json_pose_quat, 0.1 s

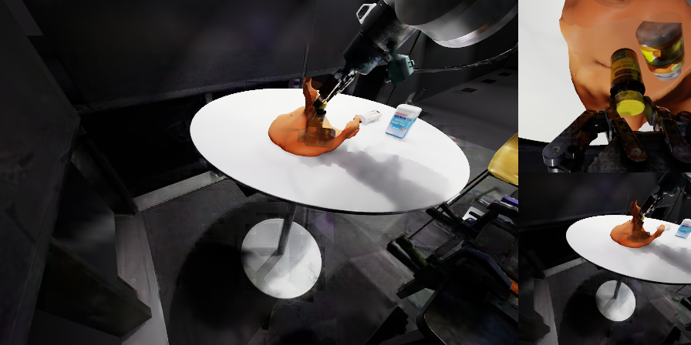R 628 88 107, 47 15 -87, -30 95 0, 40. Camera 288 515 259, 65 -44 -62, -53 -85 4
{"arm": {"position": [0.628, 0.088, 0.107], "rotation": [0.254, -0.145, 0.955, 0.038], "gripper": 0.040}}

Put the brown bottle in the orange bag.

{"arm": {"position": [0.625, 0.088, 0.106], "rotation": [0.253, -0.145, 0.956, 0.038], "gripper": 0.056}}
